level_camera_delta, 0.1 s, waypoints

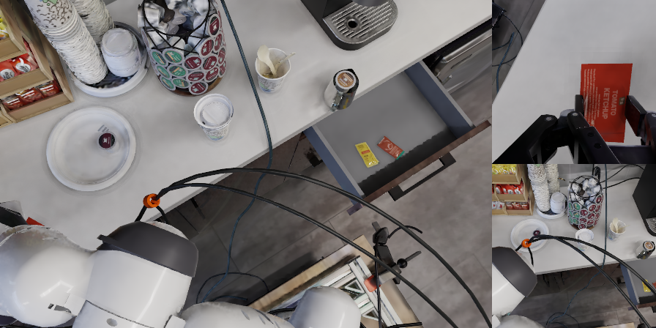R -521 1031 102, 0 100 1, -89 0 46, 46. Camera 1086, 0 96 26, 100 0 0

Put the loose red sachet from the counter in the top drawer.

R502497498499501500460
